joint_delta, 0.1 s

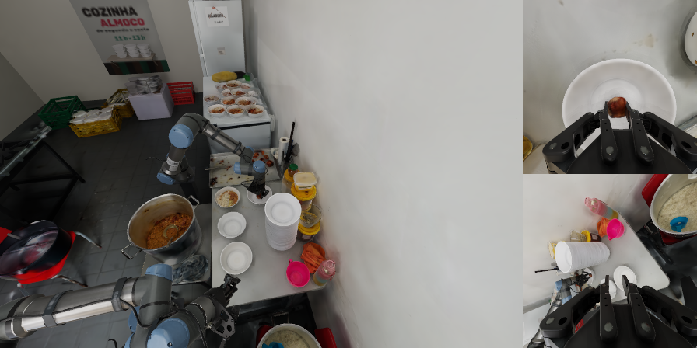R joints -88 -57 -125 -56 117 48, 369 -469 364, 46 47 -75, -45 -61 -66, 28. L joints -108 -121 -96 -52 90 110, 559 152 23, 0 0 -100, -78 63 0, 33. Camera 430 -664 1149, 11 67 -73, 99 -17 0

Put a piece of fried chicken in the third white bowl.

L499499501498503499506
